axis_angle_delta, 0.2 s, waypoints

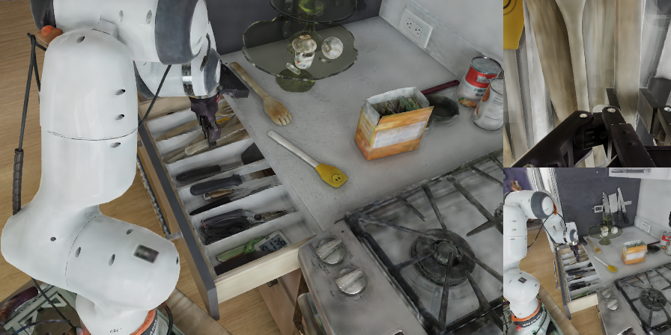R 484 260 -86, -1 -9 -100, -39 -92 9, 21. Camera -99 -367 762, 51 42 -75, 65 -76 1

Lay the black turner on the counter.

position: 0.2 1.3 -0.7; rotation: 0.03 -0.42 -0.91 3.8; gripper: 0.0
